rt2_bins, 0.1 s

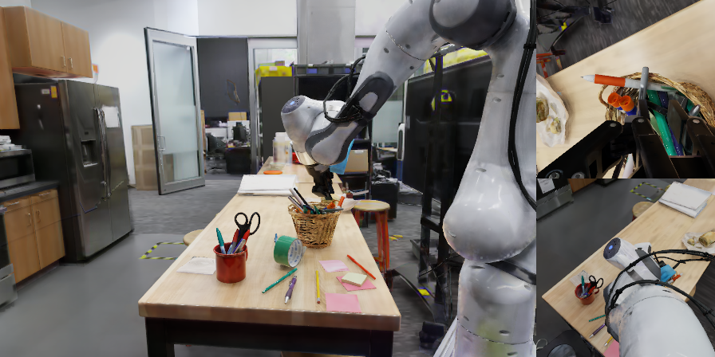R 468 -269 184, 1 -61 -79, -17 78 -60, 21. Camera -50 657 421, 63 -76 -18, -77 -64 -1

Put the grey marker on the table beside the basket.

0 128 128 128 128 128 128 193
